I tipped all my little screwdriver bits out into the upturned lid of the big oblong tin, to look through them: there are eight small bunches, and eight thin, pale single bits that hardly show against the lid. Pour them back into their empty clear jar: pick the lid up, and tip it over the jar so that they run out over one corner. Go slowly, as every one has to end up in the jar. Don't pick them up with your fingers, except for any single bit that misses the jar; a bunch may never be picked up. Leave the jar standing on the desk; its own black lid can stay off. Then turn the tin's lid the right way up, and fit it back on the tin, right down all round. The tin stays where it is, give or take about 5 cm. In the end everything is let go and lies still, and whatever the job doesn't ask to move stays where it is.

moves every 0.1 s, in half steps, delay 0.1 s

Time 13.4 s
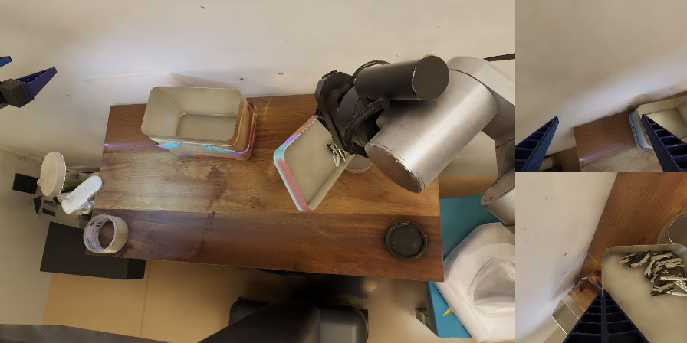C570 R494640314463580547531559426002e565585231 L380599330526559577594501467103e346600235

R509498497503506507499
R508498499505506507499
R510500500503506509499
R510498500502506511499
R512500500503506509499
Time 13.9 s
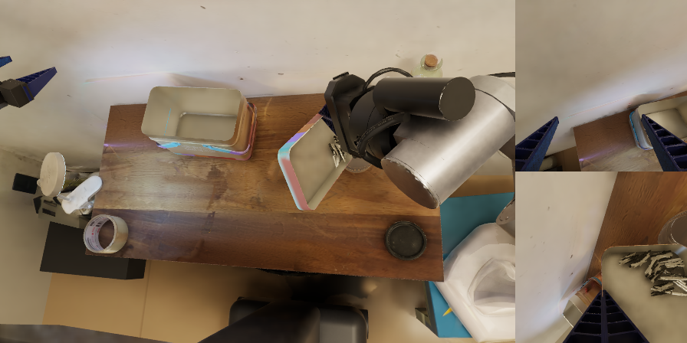C570 R496639314460575552523563426002e566585226 L380599330526559577594501467103e346600235

R513502498501504508499
R512500500500504510499
R514500502500506510499
R512500500500506510499
R514500500502504511499
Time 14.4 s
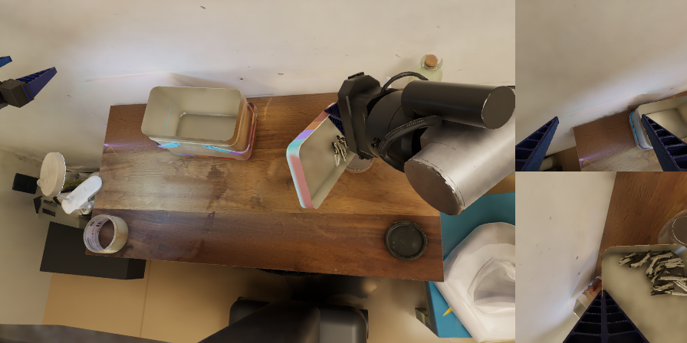C570 R498639314455571555514566426002e568584221 L380599330526559577594501467103e346600235

R514502498503504509499
R514502498501506508499
R512500500500506510499
R514502500502506511499
R514504498503504509499
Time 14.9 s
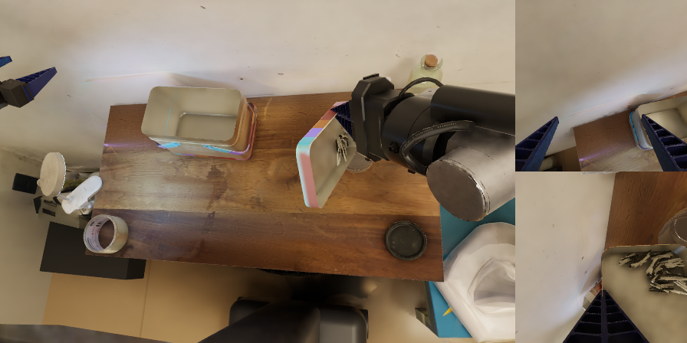C570 R501638314451566558505568427002e568584217 L380599330526559577594501467103e346600235

R513504498500504510499
R512500500500506510499
R514502500502506511499
R513502498502506511499
R514504498500506510499
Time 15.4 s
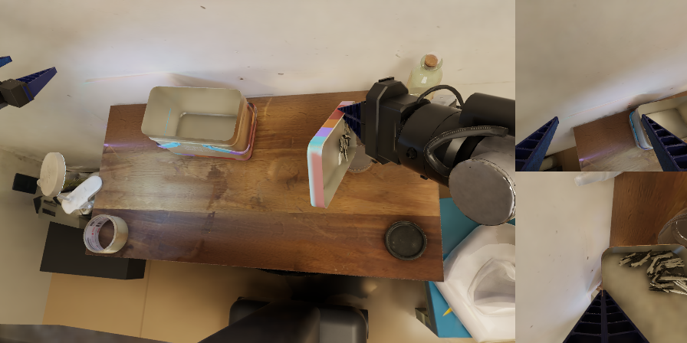C570 R504638314448560560496569428002e568585212 L380599330526559577594501467103e346600235

R513502498503504509499
R514504498503506509499
R513504498502506511499
R513504498502506511499
R514504498502506511499
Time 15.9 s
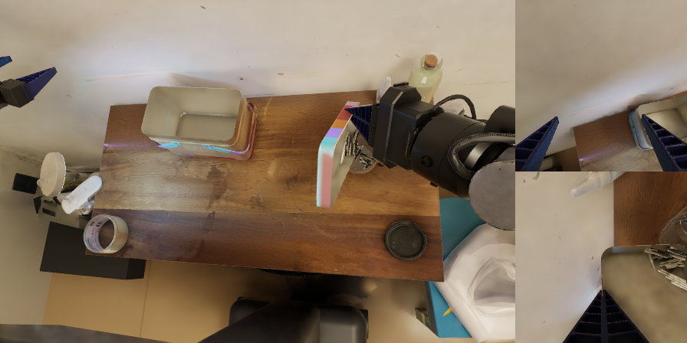C570 R506638313445554564488570430002e567588208 L380599330526559577594501467103e346600235

R513504496502504511499
R513506496500502510499
R513506498500502510499
R514504498502502511499
R513506496502502511499
